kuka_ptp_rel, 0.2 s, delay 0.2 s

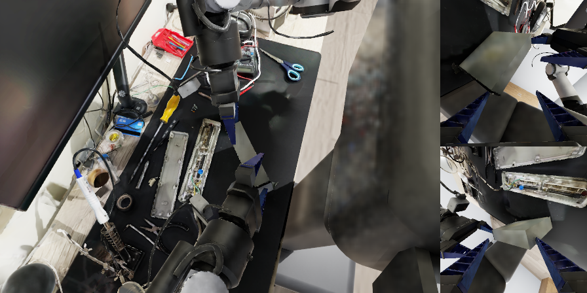R joints -36 -47 28 -110 -93 92 -52, 232 -77 170, -29 56 -78, 12 -78 -61, 103. L joints 3 44 -22 -122 101 66 60, 144 12 177, -14 -92 -36, 31 -39 87, 103. Camera 179 201 690, 13 -40 -91, -95 -30 0

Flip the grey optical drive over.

R: PTP_REL {A1 5.43, A2 -5.24, A3 -2.59, A4 -5.97, A5 -1.96, A6 -5.07, A7 -3.78}
L: PTP_REL {A1 1.30, A2 1.11, A3 -1.50, A4 -7.55, A5 -7.87, A6 -2.61, A7 -5.46}
